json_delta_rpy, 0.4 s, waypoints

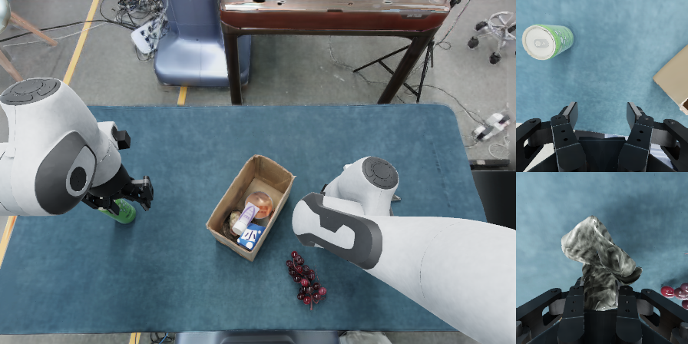R 464 -183 67, 2 15 -99, -99 13 0, 27. L 423 265 246, -18 -4 -98, 19 -98 0, 57. Camera 245 -16 875, 39 0 -92, 3 -100 1

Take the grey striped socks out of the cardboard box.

{"right": {"position": {"x": 6.9, "y": 0.1, "z": -8.1}, "rotation": {"roll": -0.7, "pitch": 0.0, "yaw": -0.3}, "grip": 0.65}, "left": {"position": {"x": 0.5, "y": 0.1, "z": -0.3}, "rotation": {"roll": 0.0, "pitch": -0.4, "yaw": -0.3}}}
